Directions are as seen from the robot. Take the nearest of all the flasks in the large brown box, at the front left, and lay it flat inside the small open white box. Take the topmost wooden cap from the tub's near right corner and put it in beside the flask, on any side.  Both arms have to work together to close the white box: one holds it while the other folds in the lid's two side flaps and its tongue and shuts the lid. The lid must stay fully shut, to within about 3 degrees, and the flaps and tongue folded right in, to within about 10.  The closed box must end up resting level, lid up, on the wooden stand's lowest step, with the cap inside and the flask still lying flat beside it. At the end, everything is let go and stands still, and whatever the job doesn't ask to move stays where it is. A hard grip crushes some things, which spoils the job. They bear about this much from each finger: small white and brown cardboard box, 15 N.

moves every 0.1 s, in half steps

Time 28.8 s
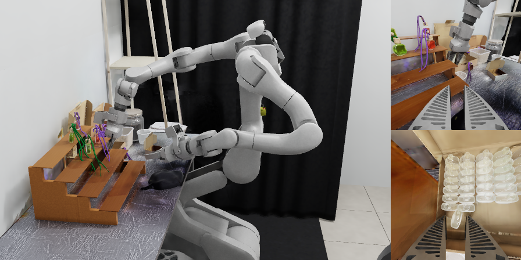C520 R399702702470593479512525596043e492611762 L455678664432542560568505574029e596631595 E500530

R500508502e497492496
R500506502e498492498
R494496501
hold
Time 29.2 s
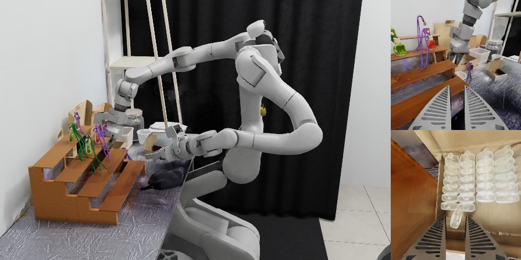C520 R400703702470593479512525596043e492610762 L455678664432542560568505574029e596631595 E500530

hold
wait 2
R498500502497514496487
R496498503493526495487
R498496500489532494495
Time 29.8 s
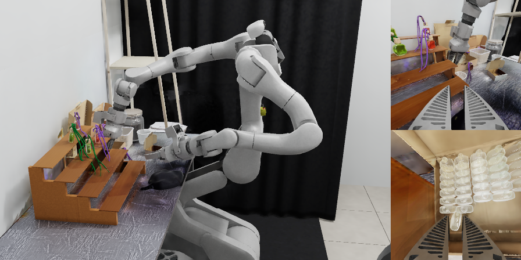C520 R398702703469593480524528593029e492611761 L455678664432542560568505574029e596631595 E500530

R502498500487532494500
R502502500493518497500e500496512
R504506501e497490507
R496494499
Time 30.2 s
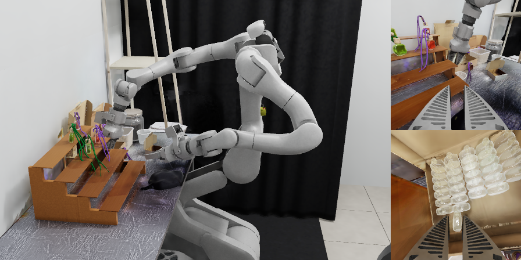C520 R399703703469593480535531589030e492611763 L455678664432542560568505574029e596631595 E500530

R499494496
R501498496
R501498496
hold
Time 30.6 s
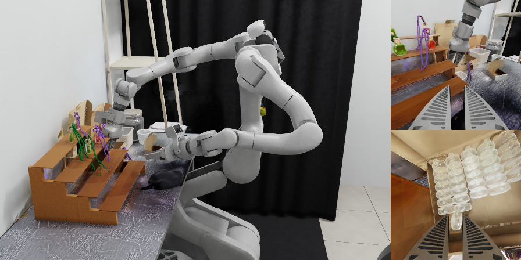C520 R399702703469593480534531589030e492611763 L455678664432542560568505574029e596631595 E500530

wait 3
R500500500500500500494
R500500500500500500494
R500500500500500500488
R500500500500500500488
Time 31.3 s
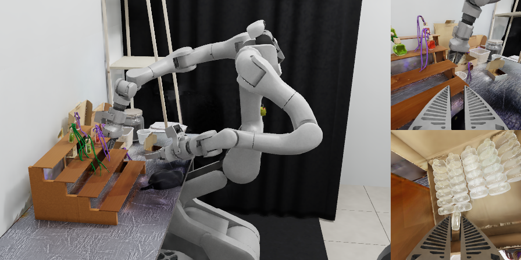C520 R399702703469593480534531589017e492611763 L455678664432542560568505574029e596631595 E500530

R500500500500500500490
R500500500500500498492
R500500500500500498495
R500500502500500500495
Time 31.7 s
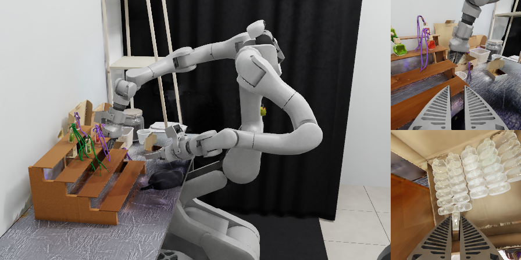C520 R399702703469593479535531589015e492611763 L455678664432542560568505574029e596631595 E500530

R500500500500500500504
hold
hold
hold
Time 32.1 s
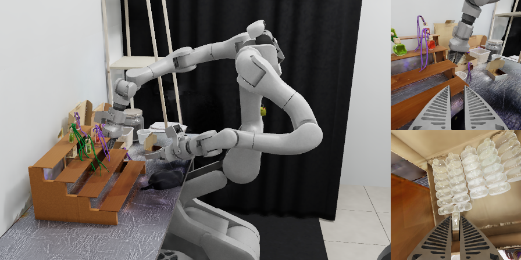C520 R399702703469593479535531588015e492611763 L455678664432542560568505574029e596631595 E500530

hold
R508498499
R518498497
R516490499
R512484500e497476525
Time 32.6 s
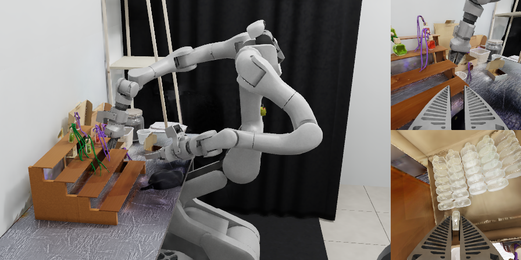C520 R402701702470593480535531589015e492610766 L455678664432542560568505574029e596631595 E500530

R506474501e494468523
R495460505
R497476505
R499492504
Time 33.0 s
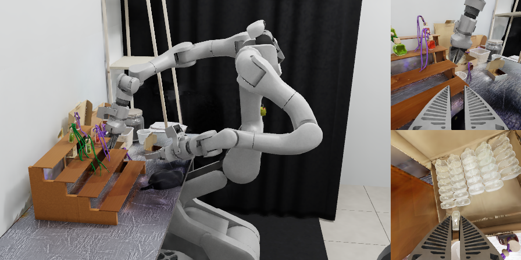C520 R402697703469593479534531589015e492606769 L455678664432542560568505574029e596631595 E500530

hold
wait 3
R501470504503490504500
R501442506507480505500
R500432508509474506500
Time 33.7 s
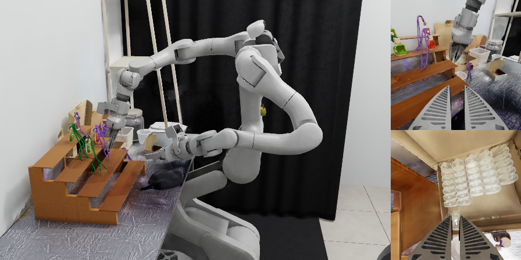C520 R403690703470593479526529592015e491601771 L455678664432542560568505574029e596631595 E500530

R498432511510474508500
R502442512510472508500e496440521
R508452513510470508500e498438521
R512462510512468508500
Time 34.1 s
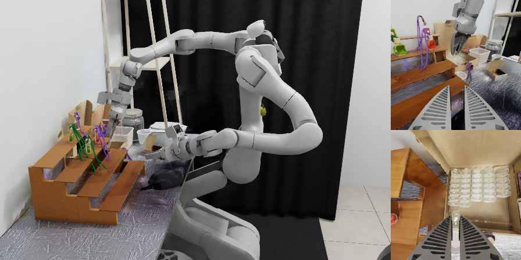C520 R404680705469593479506523597015e491591775 L455678664432542560568505574029e596631595 E500530

R516476511512466510500
R525488512512464508500
R527492515514464508500e509462525
R527492515514464508500e508462523
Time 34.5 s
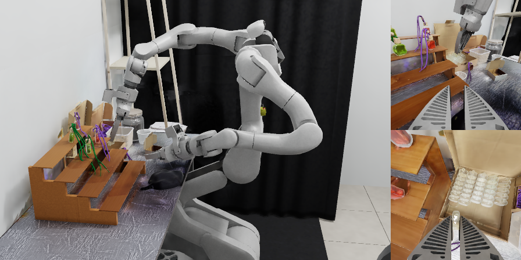C520 R409677707469593480480514597015e492585779 L455678664432542560568505574029e596631595 E500530

R524486510512464510500
R525490514512464508500
R529494515514464508500
R527494515514464508500
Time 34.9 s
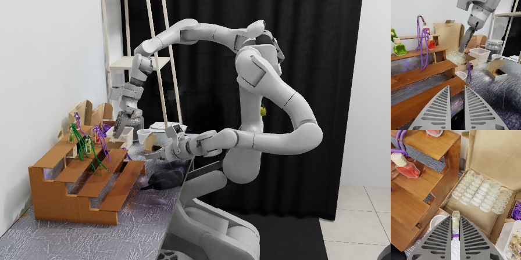C520 R414675710468593480455504589015e494581784 L455678664432542560568505574029e596631595 E500530

R531494513511464506500
R529494515512464508500
R529494515514464508500
R531496515513466506500
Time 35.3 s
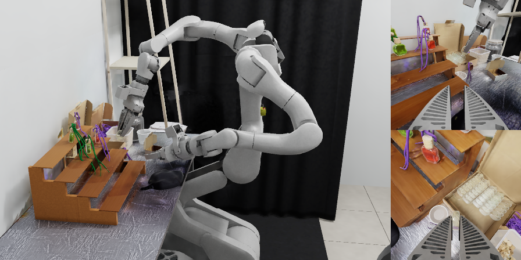C520 R420673712468593479433494574015e497578788 L455678664432542560568505574029e596631595 E500530

R529494513514466508500e515500524
R529494515512464508500e517502525
R533498512511464506500
R533498514513466506500
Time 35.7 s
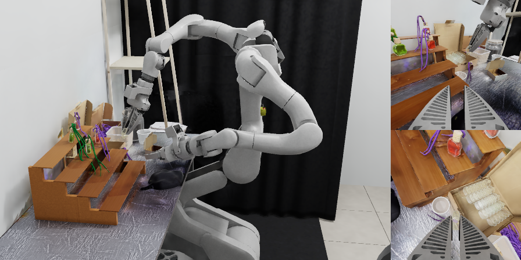C520 R425672714468592480417483554015e500576793 L455678664432542560568505574029e596631595 E500530

R531494513513464506500
R529494513512464508500
R529492513512466508500
R526492509511468506500
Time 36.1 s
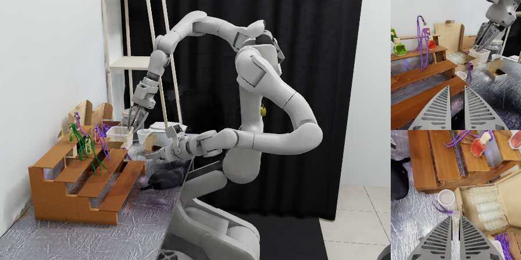C520 R431671717468593480408475530015e504573797 L455678664432542560568505574029e596631595 E500530

R520492508509472506500
R517492505507478505500e518494519
R511494502503488504500e510502512
R509498502502490502500
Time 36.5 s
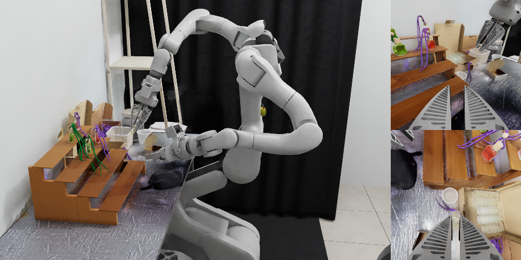C520 R433669718468592480406471516015e507571800 L455678664432542560568505574029e596631595 E500530

R513500504505486503500
R513498506507482503500
R513496506507482503500
R509494502503488504500
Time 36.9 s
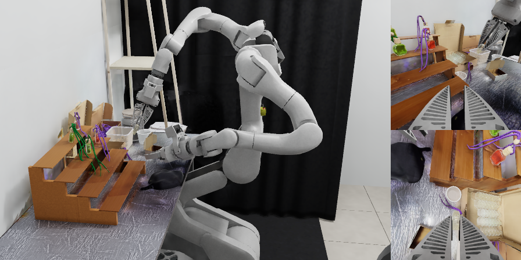C520 R435669719468593480405468505015e509569802 L455678664432542560568505574029e596631595 E500530

R506498499
hold
hold
hold
B500498494
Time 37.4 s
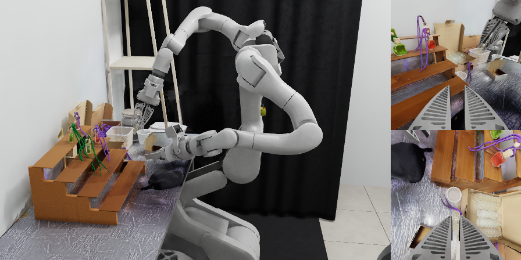C520 R436669719468592479405468504015e511569802 L455678664432542560568505574029e596631595 E500530

B500498489
B500498484
B500498481
B499499481
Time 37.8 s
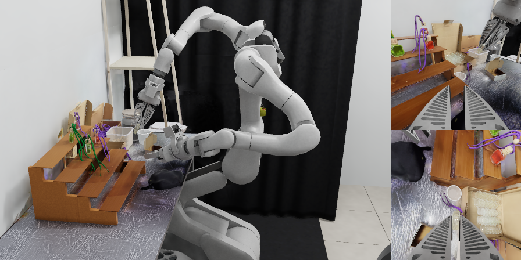C520 R436669721467592480405468506015e513569802 L454678665434542562570505572029e593631592 E500530

B499499480
B499499480
B498499480
B498499480
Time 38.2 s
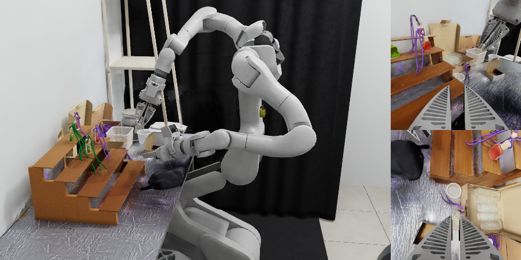C520 R437669723467592481406468510015e517569801 L453678667436542564572505569029e589631588 E500530

B498499481
B498499481
B498499481
B498499480
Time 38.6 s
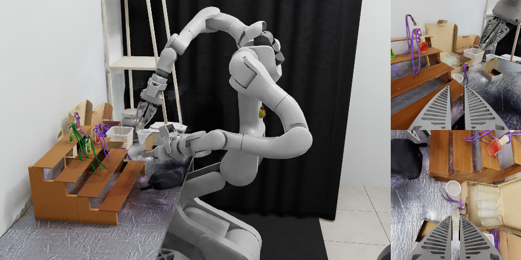C520 R438669725466592483406468513015e521569800 L452678668439542567575505566029e584631585 E500530

B498499480
B497499480
B497499480
B497499481
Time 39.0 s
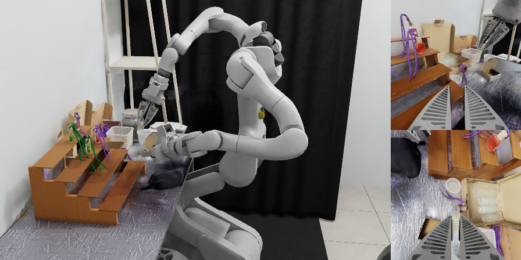C520 R440669727465592484407468517015e525569799 L451678670441542569578505563029e580631581 E500530

B498500481
B498500481
B498500480
B498500480
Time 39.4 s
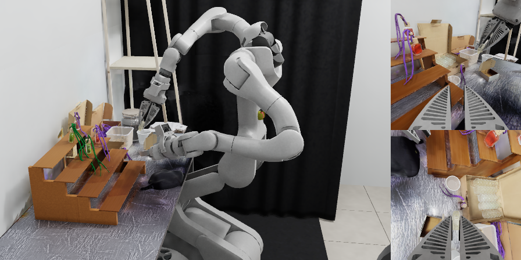C520 R441669729465592485408468521015e529569798 L450678671444542571580505560029e575631578 E500530

B498500480
B497500480
B497500480
B497500480
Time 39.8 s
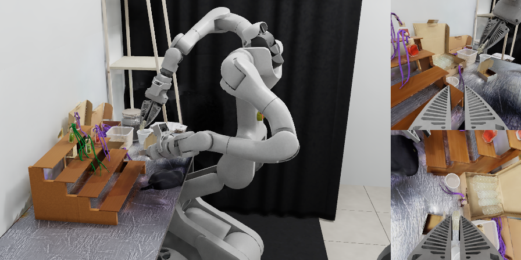C520 R442669732464592487408468524015e533569796 L449678673447542573582505557029e571631575 E500530

B497500480
B498501481
B498501481
B498501481
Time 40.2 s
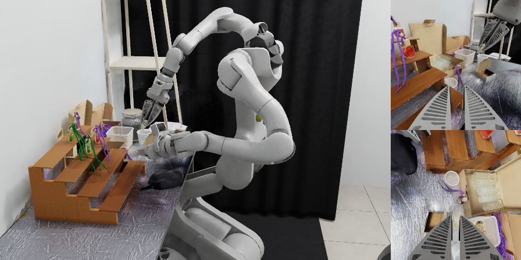C520 R444669734464592488410468528015e537569795 L448678675450542575584505553029e566631572 E500530

B497501480
B497501480
B497501480
B497501480
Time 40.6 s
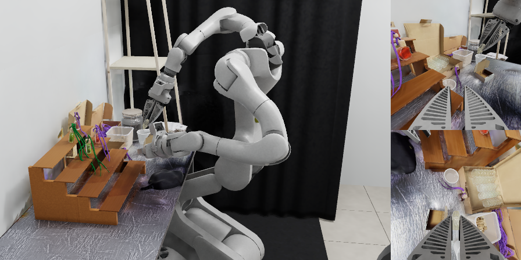C520 R445669735463592490411468532015e541569793 L447678677453542577587505550029e561631569 E500530

B497501480
B497502480
B497502481
B497502481
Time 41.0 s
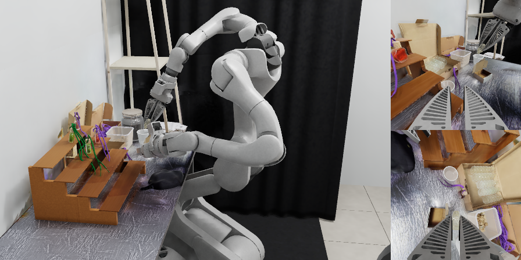C520 R447669737463592491412468535015e545569791 L446678679456542579588505546029e556631567 E500530

B497502481
B497502480
B497501480
B497501480
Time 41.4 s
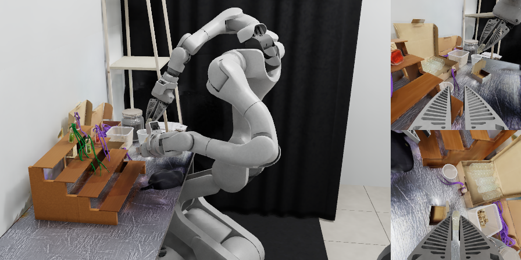C520 R448669739462592493413468539015e548569789 L446678680459542581590505543029e551631564 E500530

B497501480
B497502481
B497502480
B496502480
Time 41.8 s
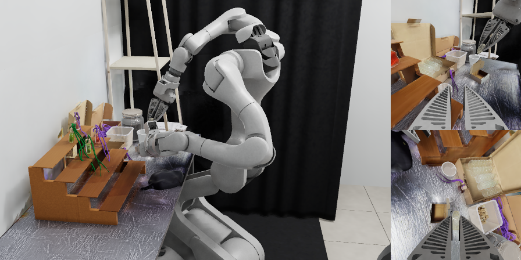C520 R450669741462592494415468542015e552569786 L445678682462542582592505539029e545631562 E500530

B496502480
B496501480
B497501481
B497501481
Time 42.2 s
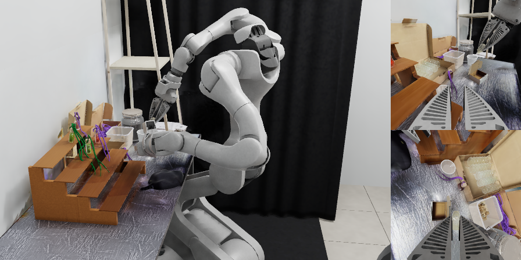C520 R452669742462592496417468545015e556569784 L445678684466542584593505536029e540631560 E500530

B497502481
B497502480
B497502480
B497501480
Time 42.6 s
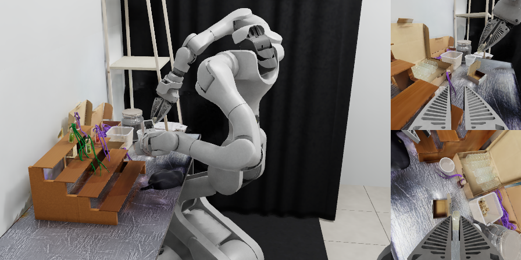C520 R454669744462592497419468548015e559569781 L444678686469542585595505532029e535631558 E500530

B496501480
B496501480
B496501480
B497502486
